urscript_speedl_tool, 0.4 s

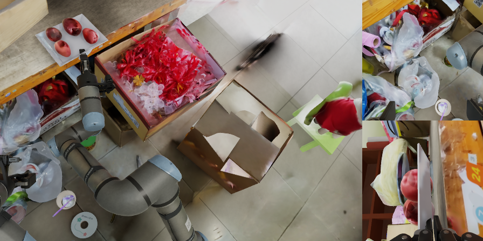R -150 980 696, -26 -3 97, -4 100 2, 7. L -279 923 188, -5 88 48, 99 0 11, 87. Camera 1525, 23 89 40, 97 -25 0

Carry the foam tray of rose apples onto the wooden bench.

speedl(in_tool([-0.002, 0.027, 0.003, 0.00, 0.00, 0.00]), a=5) # right
rq_move(255) # right
speedl(in_tool([0.000, 0.000, 0.000, 0.00, 0.00, 0.00]), a=5) # left
rq_move(1) # left
